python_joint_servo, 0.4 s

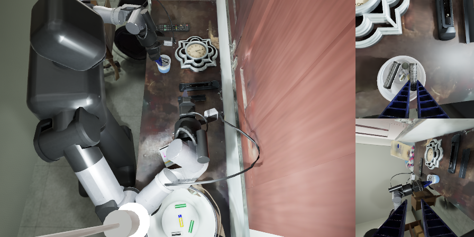R joints -26 -54 0 -116 -111 67 -49, 361 -77 349, 24 90 -36, 0 -37 -93, 28. L joints 4 52 -2 -123 55 74 74, 309 280 73, 33 -25 -91, -19 -96 20, 13. Camera 251 -472 1117, 7 37 -93, 98 -19 0
right.servo_j([-0.457, -0.944, 0.006, -2.024, -1.935, 1.162, -0.856])
right.gripper.move(0.028)
left.servo_j([0.072, 0.914, -0.033, -2.143, 0.967, 1.286, 1.291])
left.gripper.move(0.013)

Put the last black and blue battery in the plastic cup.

right.gripper.move(0.029)
left.servo_j([0.077, 0.907, -0.033, -2.131, 0.970, 1.275, 1.295])
left.gripper.move(0.028)
